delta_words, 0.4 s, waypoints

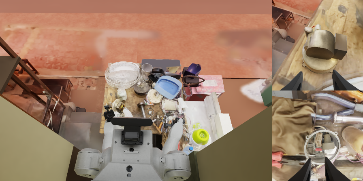R 318 1507 481, -7 100 2, 7 -1 100, 20. L -319 1572 696, -27 62 73, 94 -1 35, 44. Camera 1623, -2 86 52, 100 2 0

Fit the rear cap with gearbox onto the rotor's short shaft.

R close 1 L left 15 down 30 away 56 tipnear 1 cw 6 tipright 1 open 46
